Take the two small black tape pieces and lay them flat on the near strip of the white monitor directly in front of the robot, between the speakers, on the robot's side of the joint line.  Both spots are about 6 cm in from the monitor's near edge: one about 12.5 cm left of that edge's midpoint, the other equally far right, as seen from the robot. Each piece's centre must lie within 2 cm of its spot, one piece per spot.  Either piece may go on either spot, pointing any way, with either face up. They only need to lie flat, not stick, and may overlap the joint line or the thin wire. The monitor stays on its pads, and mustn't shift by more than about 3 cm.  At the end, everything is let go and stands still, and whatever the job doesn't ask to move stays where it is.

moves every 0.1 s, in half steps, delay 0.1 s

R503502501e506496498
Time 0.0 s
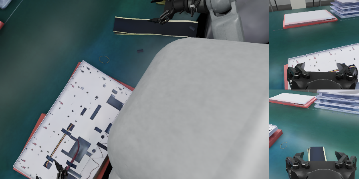C581 R512723371421559515518498598090e599703275 L409719205445556561574501567089e531679126

R511510498501500497500e521482495
R523524494498500494500e542464491
R535536488497500492500e562442488
R549546487495502489500e575422486
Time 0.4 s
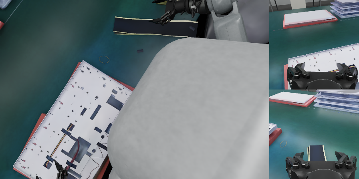C581 R514725371421559516518497598090e605698274 L409719205445556561574501567089e531679126

R560556481494504487500e583402488
R570560479493506486500e585384491
R585566476489510483500e582368496
R595566477486514483500e573356504
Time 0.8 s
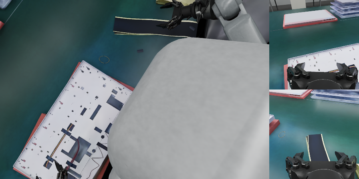C581 R525734369426564518523499597090e620678272 L409719205445556561574501567089e531679126

R607566476485520481500e560350510
R620564477486522478500e546348518
R629562476484524477500e531350525
R635556479486526476500e518358531
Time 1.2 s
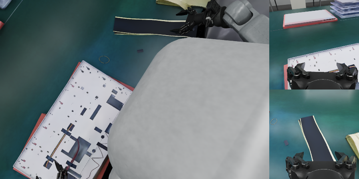C581 R546745367436573524539504592090e631650274 L409719205445556561574501567089e531679126

R637548478489526476500e507372532
R630538478492524477500e500390532
R615530481493520478500e493412529
R590520483493516483500e492436524
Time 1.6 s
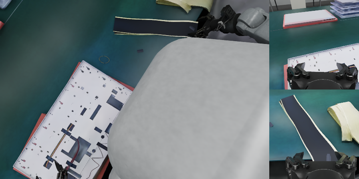C581 R571753365453583530557502582090e632627279 L409719205445556561574501567089e531679126

R554512488495510489500e494462516
R523506492497502495500e497484509
R505502497
hold
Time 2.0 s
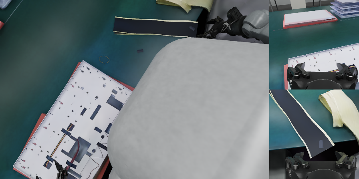C581 R581755364460587531561500579090e632620282 L409719205445556561574501567089e531679126

hold
hold
R492512510500500500460
R483524521500500500460
R471532529500500500460
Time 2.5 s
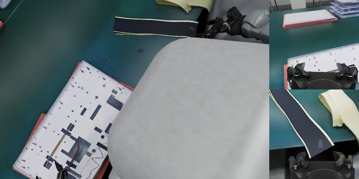C581 R580756365461587531561500579069e632621284 L409719205445556561574501567089e531679126

R468532531500500500469
R476522521501498502481
R481518518501498502492
R487520516
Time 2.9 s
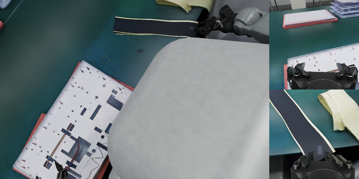C581 R576762370460587531561500579030e632627290 L409719205445556561574501567089e531679126

R482518517
R486516514
R489512509
R495510503
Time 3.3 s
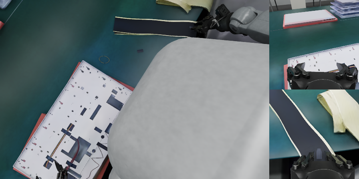C581 R573765373460586531561500579029e631630293 L409719205445556561574501567089e531679126

R498512501
R498512501
R498512501
R498510501
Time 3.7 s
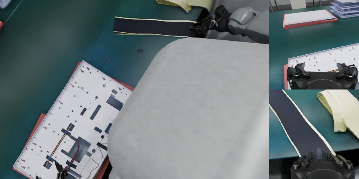C581 R573767373460587531561500579029e631632294 L409719205445556561574501567089e531679126

R498510501
R497506502
R498502501
hold
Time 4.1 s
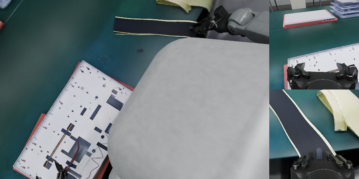C581 R573768373460587531561500579029e631633295 L409719205445556561574501567089e531679126

hold
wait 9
R498502501500500500481
R498502501500500500481
R500502500500500500486
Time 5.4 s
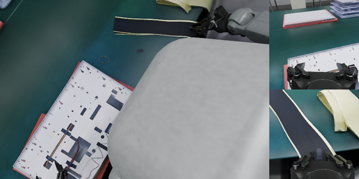C581 R573768373460586531561500579019e631633295 L409719205445556561574501567089e531679126

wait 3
R500498500500500500506
R500494500
R500474500
R500454500
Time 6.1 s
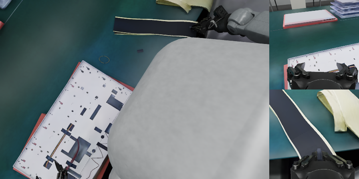C581 R573768373460587531561500579014e631632294 L409719205445556561574501567089e531679126

R501438502
R501430502
R501454502
R501482502
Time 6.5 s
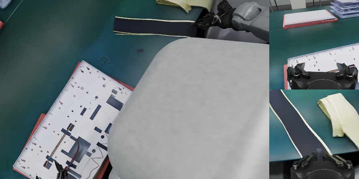C581 R573757373460586530561500579014e631626291 L409719205445556561574501567089e531679126

hold
hold
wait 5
R482496483500492500500
R463494467500484500500
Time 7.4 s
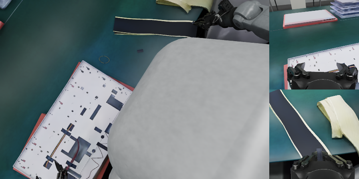C581 R572756373460587530560500580014e631624290 L409719205445556561574501567089e531679126

R448492455500478500500
R444492453501476502500
R442490450499474503500
R466496467498484501500
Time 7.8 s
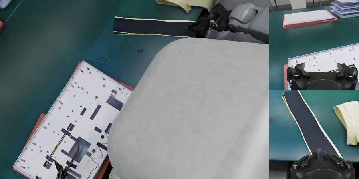C581 R563754364455586524548500588014e631622291 L409719205445556561574501567089e531679126

R464496469500484500500
R452492460500478500500
R440490451501474502500
R464494471501484502500
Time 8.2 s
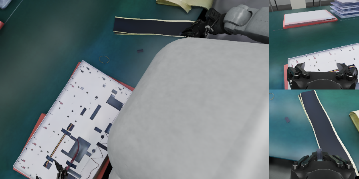C581 R554752356452586518535500594014e630620293 L409719205445556561574501567089e531679126

R464496469498484501500
R453494459500478500500
R439490449501474502500
R463494470501484502500
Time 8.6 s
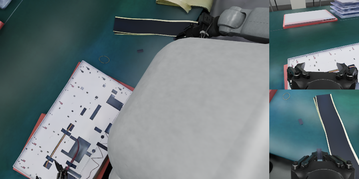C581 R546751349450586511522500598014e630618296 L409719205445556561574501567089e531679126

R463494470499484503500
R454492461501478502500
R440490451499474503500
R462494468498484501500
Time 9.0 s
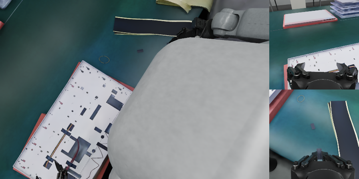C581 R537750341448585505509500600014e629618299 L409719205445556561574501567089e531679126

R463494470500484500500
R453492459501478502500
R439490449499474503500
R463494470500484500500
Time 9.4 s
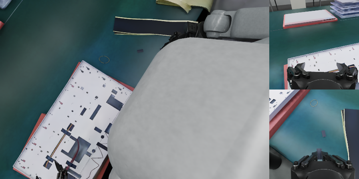C581 R529748334447585497495500600014e627618304 L409719205445556561574501567089e531679126

R462494468501482502500
R453492459501478502500
R441490448499474503500
R462492468499484503500
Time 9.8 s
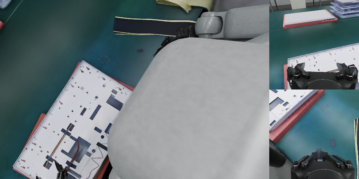C581 R521747326448585490482500598014e625620311 L409719205445556561574501567089e531679126

R460492469498484501500
R452492460500478500500
R435488450501472504500
R459492467499482503500
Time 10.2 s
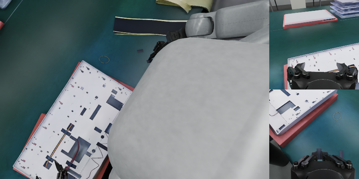C581 R513746319450585483469501595014e622622319 L409719205445556561574501567089e531679126

R460492466499482503500
R452492457501478502500
R442488445499472503500
R459492465499482503500
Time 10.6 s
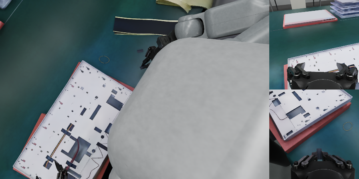C581 R505744311452584476456501590014e617626328 L409719205445556561574501567089e531679126

R464494464499482503500
R458494451499478503500
R449492438499474503500
R468494459499484503500
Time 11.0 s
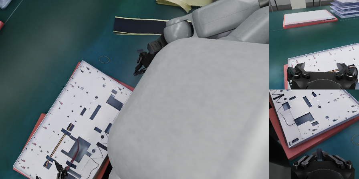C581 R497743302455584469444501583014e609630338 L409719205445556561574501567089e531679126

R473496456499482503500
R468500445500478500500
R459496431499472503500
R473496453499480503500
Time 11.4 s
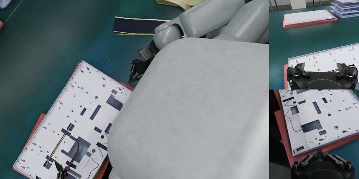C581 R491743293459584463434500575014e598633348 L409719205445556561574501567089e531679126

R480498453498482501500
R474500440498478501500
R471500428499474503500
R482500455501482502500
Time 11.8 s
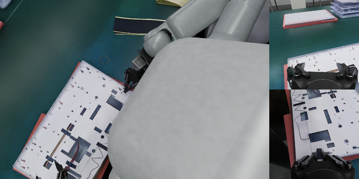C581 R486742282464583457424500565014e584636356 L409719205445556561574501567089e531679126

R485502452500482500500
R479504440498478501500
R473504427498472501500
R484504455500482500500
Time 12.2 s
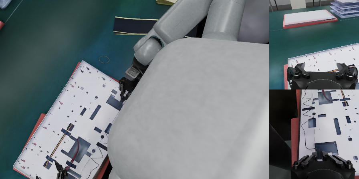C581 R482743271470583452416501554014e568639362 L409719205445556561574501567089e531679126

R483508453499482503500
R481516443498478501500
R478516431498476501500
R483510453500484500500e407502502
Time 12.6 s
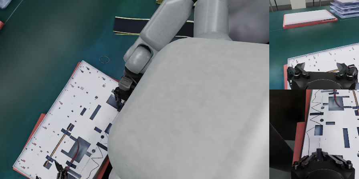C581 R479745261476582448409500542014e551643365 L409719205445556561574501567089e531679126

R488514465500492500500e424502498
R485522471
R489522469
R494520473
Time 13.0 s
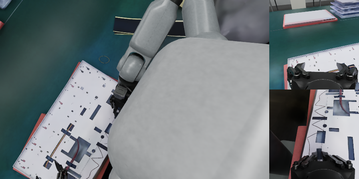C581 R476748254479582447407500538014e537645364 L409719205445556561574501567089e531679126

R493514478e454502492
R495512482e457496493
R496510486
R493508490
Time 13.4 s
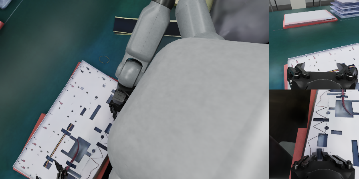C581 R475751249479582447407501538014e529647363 L409719205445556561574501567089e531679126

R494508492
R496508493e472488495
R498508497e471484496
R499512503
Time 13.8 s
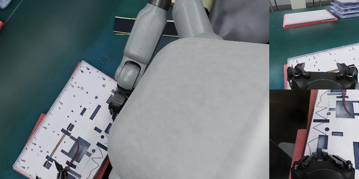C581 R474752247479582446407501538014e525647362 L409719205445556561574501567089e531679126

R498510504
R497506502
Re489492498
Re489492498
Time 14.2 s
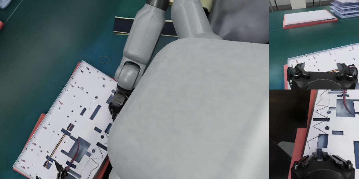C581 R474753248479582447407501537014e524646362 L409719205445556561574501567089e531679126

hold
hold
hold
R498500501501500502515
